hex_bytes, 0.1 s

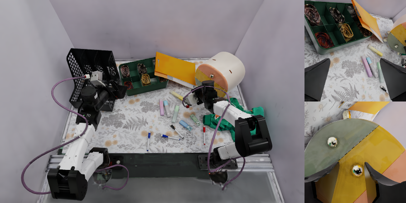R 297 827 588, -3 64 76, -45 -69 57, 45. L -187 697 505, 39 18 90, 83 -49 -26, 90. Camera 955, -2 86 52, 100 2 0

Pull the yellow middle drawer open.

7E880181080080080081D800800800800800800000
